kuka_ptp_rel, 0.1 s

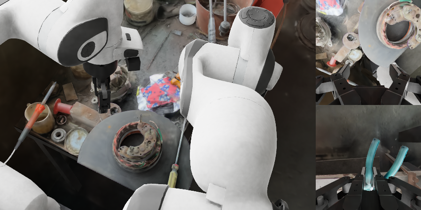R joints -11 -6 21 -132 0 127 60, 497 -143 249, 3 -3 -100, -100 8 -3, 11. L joints -3 -37 -11 -142 -6 95 -5, 298 140 348, -19 4 -98, -75 -65 12, 74. Camera -29 -182 1102, 43 22 -88, 45 -89 0

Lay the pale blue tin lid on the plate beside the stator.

R: PTP_REL {A1 1.57, A2 2.69, A3 0.98, A4 1.48, A5 -1.85, A6 0.85, A7 2.59}
R: GRIP(0.0)
L: PTP_REL {A1 2.61, A2 -1.31, A3 0.20, A4 -1.47, A5 0.59, A6 -0.60, A7 -4.06}
L: GRIP(76.0)
